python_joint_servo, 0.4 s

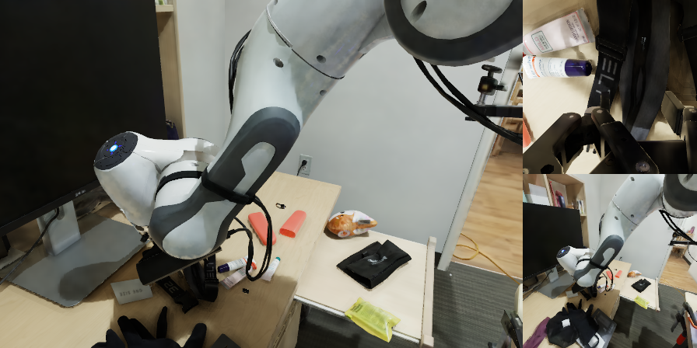R joints 0 56 5 -86 -44 135 70, 688 -22 21, 4 -41 -91, 54 77 -33, 51. Camera 262 384 536, 49 -74 -46, -82 -57 5
arm.servo_j([0.001, 0.975, 0.092, -1.498, -0.762, 2.351, 1.223])
arm.gripper.move(0.051)

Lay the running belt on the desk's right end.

arm.servo_j([0.003, 0.977, 0.090, -1.495, -0.759, 2.351, 1.221])
arm.gripper.move(0.048)
